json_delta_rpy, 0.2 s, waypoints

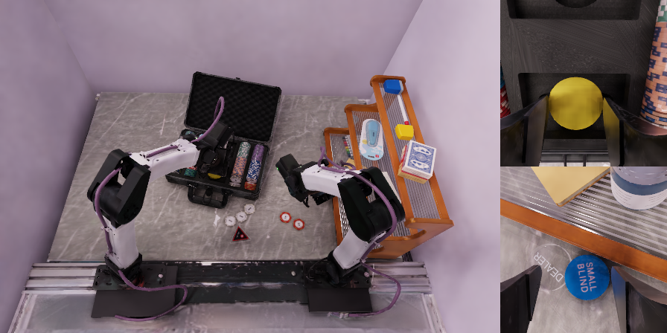R 292 -306 57, 41 -79 -46, -91 -36 -19, 64. L 343 73 57, 46 -11 -88, -23 -97 0, 49. Camera -187 -1 951, 52 -4 -85, -1 -100 4

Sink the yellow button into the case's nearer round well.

{"right": {"rotation": {"roll": -0.1, "pitch": 0.0, "yaw": 0.0}}, "left": {"position": {"x": 3.4, "y": -1.1, "z": -1.1}, "rotation": {"roll": -0.2, "pitch": -0.7, "yaw": 0.1}, "grip": 0.44}}
